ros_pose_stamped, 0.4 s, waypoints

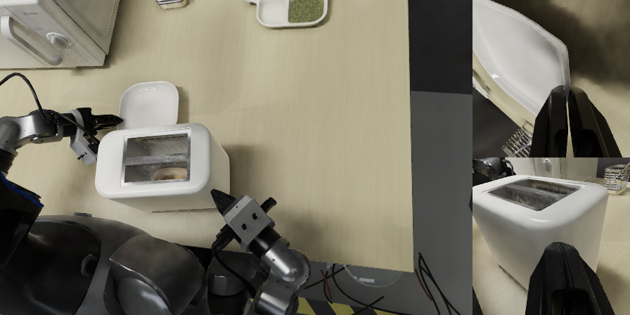R 124 -139 153, 60 79 -12, 78 -61 -11, 0. L 293 153 36, 42 -49 -76, -12 80 -59, 3. Camera 29 -298 713, 27 22 -94, 12 -97 -20
right_pose: {position: {x: 0.1237, y: -0.1392, z: 0.1531}, orientation: {x: -0.686, y: -0.296, z: -0.578, w: 0.327}}
right_gripper: {position: 0.0000}
left_pose: {position: {x: 0.2935, y: 0.1528, z: 0.0358}, orientation: {x: -0.124, y: 0.931, z: -0.290, w: 0.186}}
left_gripper: {position: 0.0030}

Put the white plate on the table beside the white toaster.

right_pose: {position: {x: 0.1235, y: -0.1390, z: 0.1529}, orientation: {x: -0.688, y: -0.293, z: -0.580, w: 0.325}}
left_pose: {position: {x: 0.2961, y: 0.1493, z: 0.0295}, orientation: {x: -0.100, y: 0.934, z: -0.293, w: 0.176}}
left_gripper: {position: 0.0000}
